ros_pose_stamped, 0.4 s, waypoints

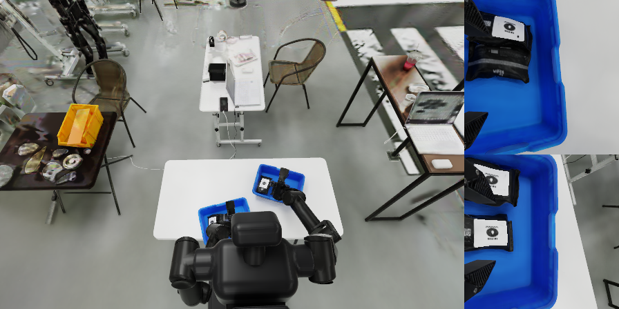R 545 -241 124, 55 -19 -81, -33 -94 0, 74. L 311 84 141, 41 12 -90, 16 -99 -6, 92. Camera -133 47 1540, 55 1 -84, -3 -100 -2
right_pose: {position: {x: 0.5449, y: -0.2410, z: 0.1244}, orientation: {x: 0.938, y: -0.159, z: 0.304, w: 0.051}}
right_gripper: {position: 0.0737}
left_pose: {position: {x: 0.3109, y: 0.0840, z: 0.1408}, orientation: {x: -0.973, y: -0.070, z: -0.213, w: 0.048}}
left_gripper: {position: 0.0921}

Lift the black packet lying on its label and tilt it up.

right_pose: {position: {x: 0.5449, y: -0.2411, z: 0.1245}, orientation: {x: 0.938, y: -0.159, z: 0.304, w: 0.051}}
right_gripper: {position: 0.0735}
left_pose: {position: {x: 0.3206, y: 0.0927, z: 0.0881}, orientation: {x: -0.975, y: -0.055, z: -0.212, w: 0.048}}
left_gripper: {position: 0.0924}
